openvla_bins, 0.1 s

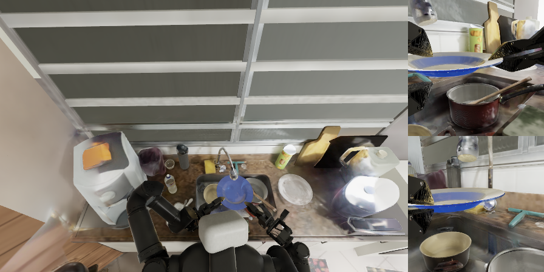R 257 415 1124, -62 -43 66, 16 75 64, 4. L 115 397 1137, 81 -28 51, -18 72 67, 35. Camera 1378, -2 -63 -77

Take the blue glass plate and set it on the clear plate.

128 128 128 128 128 128 0 115 129 115 128 128 128 100
